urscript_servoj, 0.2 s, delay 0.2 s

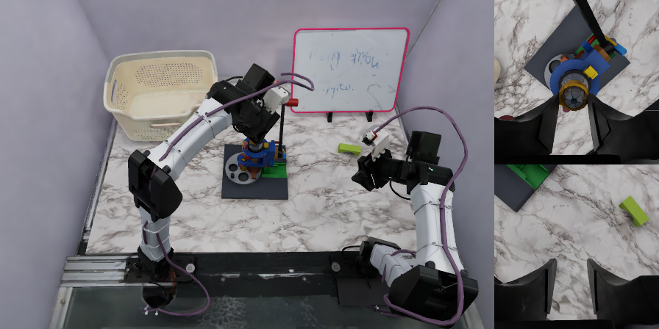R joints -16 55 49 -52 -38 -45, 232 -283 177, 58 47 -67, 64 -77 1, 41. L joints -42 110 114 -64 4 5, 335 17 222, 34 -37 -87, -73 -69 1, 38. Camera -168 55 940, 49 -1 -87, -1 -100 1
servoj([-0.2778, 0.9564, 0.8603, -0.9013, -0.6634, -0.7797]) # right
rq_move(140) # right
servoj([-0.7245, 1.9159, 1.9810, -1.1097, 0.0714, 0.0875]) # left
rq_move(148) # left

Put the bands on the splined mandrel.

rq_move(138) # right
servoj([-0.7251, 1.9129, 1.9606, -1.0929, 0.0798, 0.1024]) # left
rq_move(156) # left
